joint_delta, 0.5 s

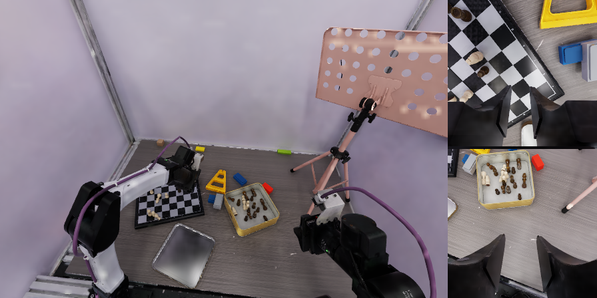R joints 18 35 59 -55 -2 -1, 183 -239 267, 80 29 -52, 34 -94 0, 45. L joints -22 104 78 -33 -2 -4, 394 150 92, 48 -16 -86, -30 -95 1, 26. Camera -89 -22 828, 71 5 -71, 9 -100 3

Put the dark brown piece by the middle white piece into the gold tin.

R500500500500500500501 L549460466522470467501
